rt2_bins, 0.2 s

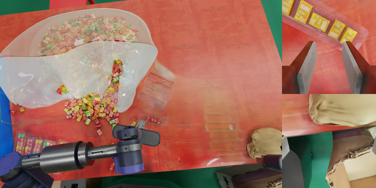R 415 -468 107, 2 0 -100, 2 -100 0, 90. L 476 13 59, 6 -5 -100, -14 -99 4, 27. Camera 416 -41 853, 29 8 -95, 6 -100 -7

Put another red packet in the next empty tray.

0 128 128 128 128 128 128 1 93 159 127 132 131 120 176
